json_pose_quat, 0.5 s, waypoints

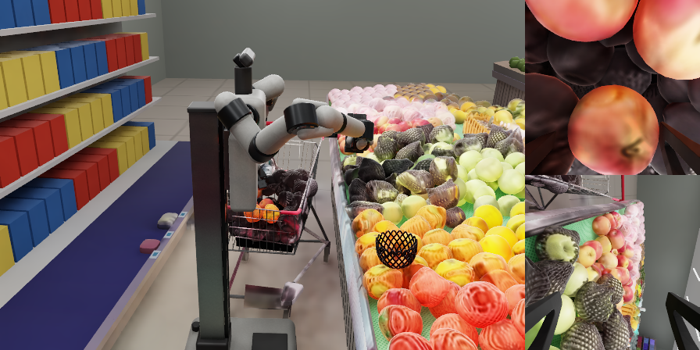R 420 50 158, 2 96 -28, 6 28 96, 89. L 40 572 -267, -1 30 -95, -91 -39 -11, 75. Base. Camera 148 -1679 628, -3 94 -34, 100 3 0
{"right": {"position": [0.420, 0.050, 0.158], "rotation": [0.008, -0.029, -0.800, -0.599], "gripper": 0.089}, "left": {"position": [0.040, 0.572, -0.267], "rotation": [0.126, -0.830, 0.537, 0.087], "gripper": 0.075}, "base": [0.000, 0.000, 0.000]}

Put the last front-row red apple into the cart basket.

{"right": {"position": [0.420, 0.050, 0.159], "gripper": 0.090}, "left": {"position": [0.030, 0.574, -0.292], "rotation": [0.123, -0.828, 0.539, 0.092], "gripper": 0.065}}
